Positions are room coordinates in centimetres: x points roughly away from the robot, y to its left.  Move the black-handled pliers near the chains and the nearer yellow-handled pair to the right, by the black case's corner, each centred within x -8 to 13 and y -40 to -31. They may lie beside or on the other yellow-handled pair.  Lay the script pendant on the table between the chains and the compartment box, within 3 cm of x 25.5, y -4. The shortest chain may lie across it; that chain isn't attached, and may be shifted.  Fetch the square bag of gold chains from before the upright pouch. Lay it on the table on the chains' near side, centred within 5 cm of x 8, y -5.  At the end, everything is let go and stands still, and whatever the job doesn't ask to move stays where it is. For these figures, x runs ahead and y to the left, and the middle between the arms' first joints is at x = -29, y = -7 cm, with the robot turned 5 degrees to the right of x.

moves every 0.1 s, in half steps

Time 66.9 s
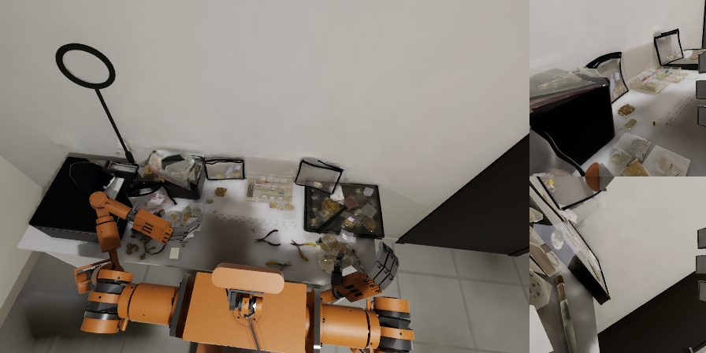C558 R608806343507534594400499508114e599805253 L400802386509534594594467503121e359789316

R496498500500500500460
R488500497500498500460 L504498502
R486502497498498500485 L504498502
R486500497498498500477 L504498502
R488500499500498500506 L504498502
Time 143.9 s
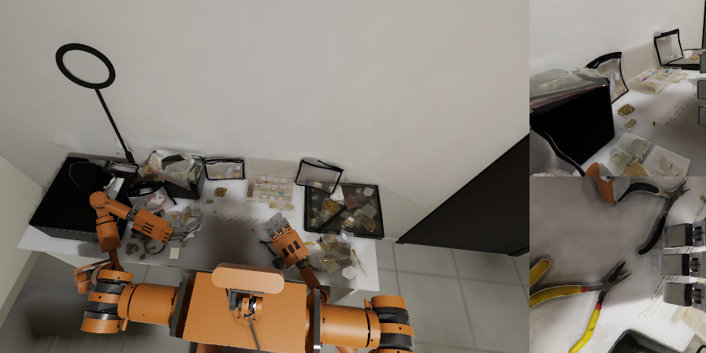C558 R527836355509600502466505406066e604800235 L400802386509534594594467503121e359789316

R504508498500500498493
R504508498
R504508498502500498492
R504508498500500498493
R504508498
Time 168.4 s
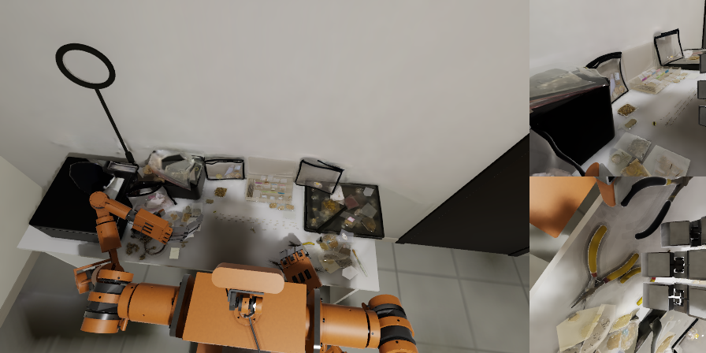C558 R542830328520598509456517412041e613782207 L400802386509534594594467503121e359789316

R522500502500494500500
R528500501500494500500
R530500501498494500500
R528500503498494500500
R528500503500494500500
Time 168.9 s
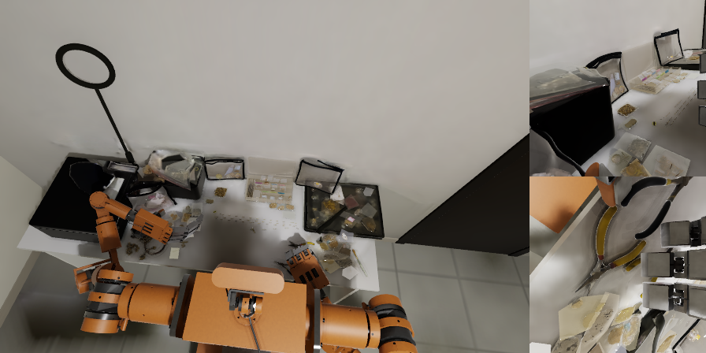C558 R549830328519598509460516410041e623781210 L400802386509534594594467503121e359789316

R528500503
R528502501500494500500e533490509
R528500501500494500500
R533500505502494498500
R528500503500494500500
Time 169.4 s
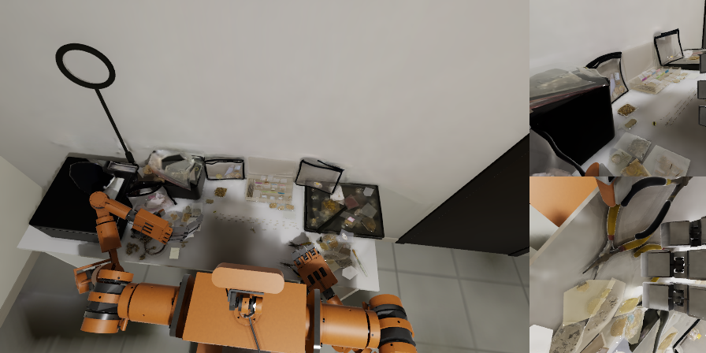C558 R557830329518598510465516408041e634778214 L400802386509534594594467503121e359789316

R528500503500494498500
R528500503500494500500
R530500503500494500500
R530500503500494500500
R530502501500494500500
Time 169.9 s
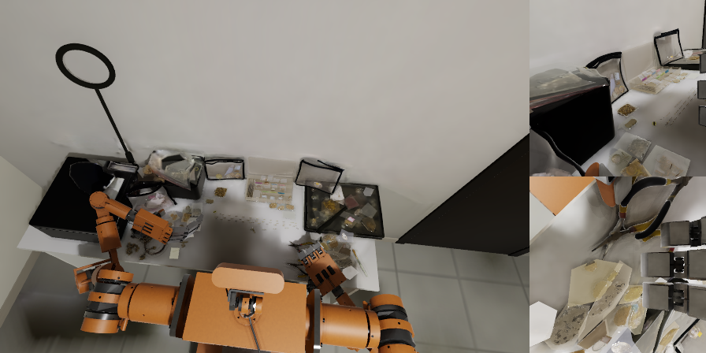C558 R564830330517598511470515406041e644774219 L400802386509534594594467503121e359789316

R530502503500494500500
R528500503498494500500e527482511
R522500502e519486506
R520502500500496498500
R522504498
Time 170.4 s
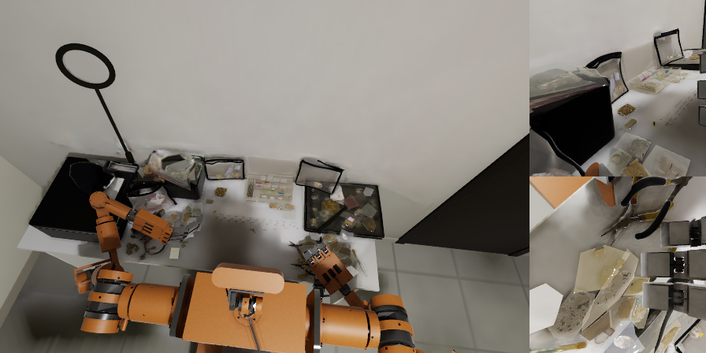C558 R570830330517598510474514404041e652769222 L400802386509534594594467503121e359789316

R522504500500496500500
R520502500
R520502502500496498500
R516502500
R514502501
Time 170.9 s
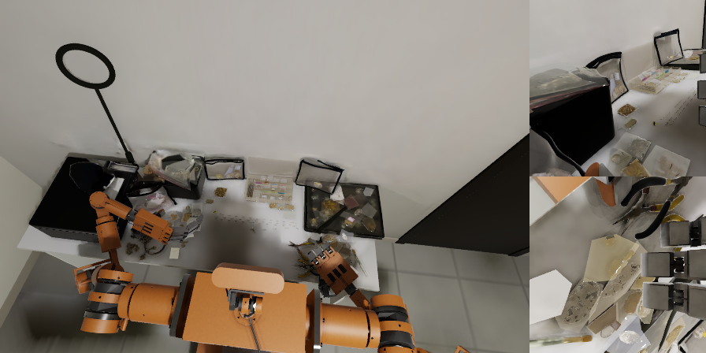C558 R575831330516598510477514404041e657766225 L400802386509534594594467503121e359789316

R510502501e520488516
R510502501500498500500e522488520
R510504497
R510502501500498500500
R508502501
